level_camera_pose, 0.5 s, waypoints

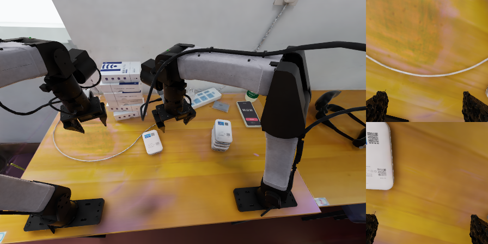R -7 435 328, 2 100 -1, 91 -1 42, 85. L -275 419 301, 1 100 0, 90 -1 43, 69. Camera 553, 4 78 62, 100 -6 0
R498609332502600499591499542085 L431605325501600500590499543069

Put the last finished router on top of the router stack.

R482616331502600499592498539086 L422598321501600499592499539076
